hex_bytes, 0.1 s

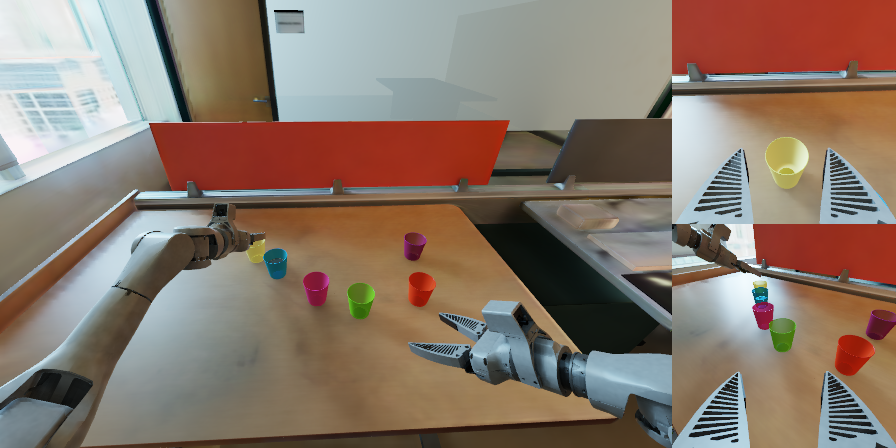R 207 524 360, -54 55 64, 76 0 65, 103. L -289 523 711, 0 54 84, 100 0 0, 102. Base. Camera 661, 0 56 83, 100 0 0

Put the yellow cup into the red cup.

8008008008008008002587B48038C680080080026A800800800
